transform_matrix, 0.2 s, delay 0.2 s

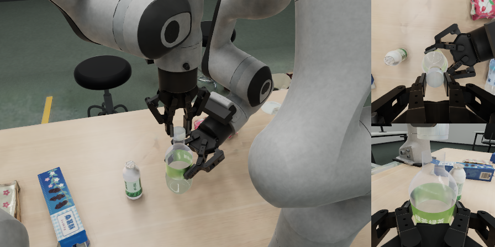R 287 -92 72, -47 82 -33, 87 50 0, 58. L 284 -91 195, 0 0 -100, 11 -99 0, 28. Camera -247 22 629, 76 -19 -62, -24 -97 0
right matrix: -0.167 0.867 -0.469 0.287 0.283 0.498 0.820 -0.092 0.944 0.004 -0.329 0.072; gripper: 0.058
left matrix: 0.994 0.110 0.002 0.284 0.110 -0.994 0.004 -0.091 0.003 -0.004 -1.000 0.195; gripper: 0.028

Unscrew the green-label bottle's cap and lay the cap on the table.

right matrix: -0.167 0.868 -0.469 0.287 0.284 0.497 0.820 -0.092 0.944 0.004 -0.329 0.072; gripper: 0.018
left matrix: 0.994 0.110 0.006 0.285 0.110 -0.994 -0.001 -0.093 0.006 0.002 -1.000 0.195; gripper: 0.000
